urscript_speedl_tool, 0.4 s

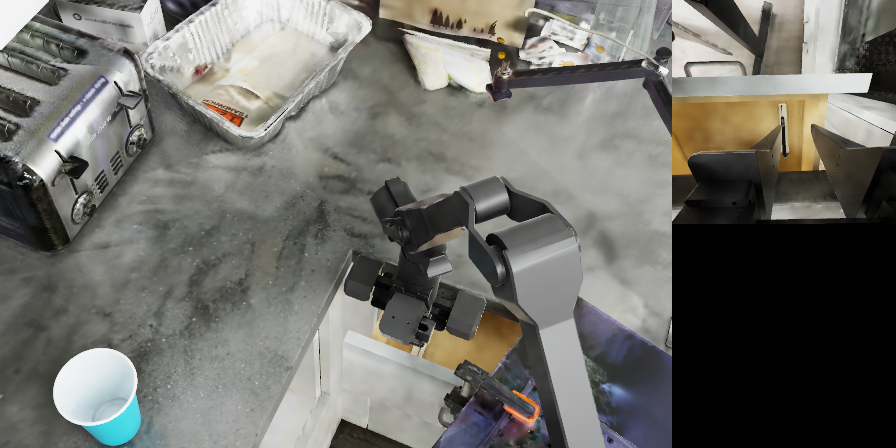R 105 1051 562, -2 100 -1, -92 -2 39, 34. Camera 1022, 0 82 57, 100 0 0

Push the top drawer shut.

speedl(in_tool([0.049, 0.018, -0.021, -0.08, 0.02, 0.02]), a=5)
rq_move(169)
